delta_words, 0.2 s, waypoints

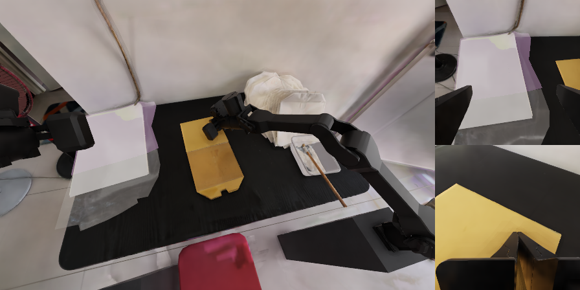R -23 514 474, -63 57 53, 64 0 77, 0. L -318 251 199, -14 66 74, 98 -1 20, 86. Camera 530, 1 83 56, 100 -1 0

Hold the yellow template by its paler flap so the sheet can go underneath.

R right 7 down 5 tipnear 1 tipright 1 L right 0 tipaway 0
